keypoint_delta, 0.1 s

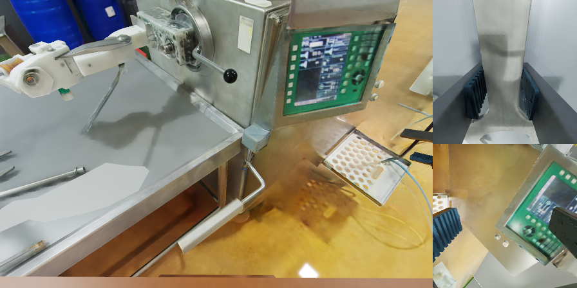R 503 389 356, -37 48 79, -65 -74 15, 88. L -850 554 365, 11 99 5, -42 0 91, 30. Base. Camera 567, 0 73 68, 100 0 0

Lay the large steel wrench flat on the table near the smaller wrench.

R500500500500500500500499500 L500500500513500473487500527 B500500500
